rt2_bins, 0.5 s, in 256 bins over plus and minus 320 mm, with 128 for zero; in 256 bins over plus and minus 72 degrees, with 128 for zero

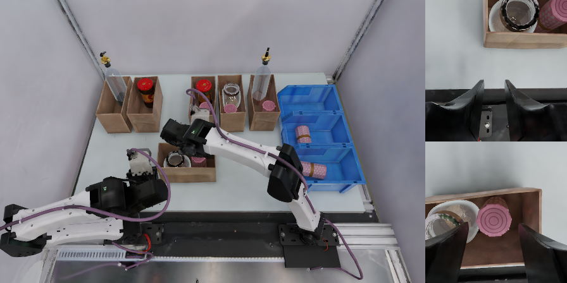R 265 78 157, 59 -3 -80, -10 -99 -3, 67. L 126 215 176, 75 -5 -66, 2 -99 10, 28. Camera -170 7 951, 51 2 -86, 1 -100 -2

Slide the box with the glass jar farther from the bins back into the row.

0 138 87 153 132 126 132 47 148 96 143 124 126 126 173
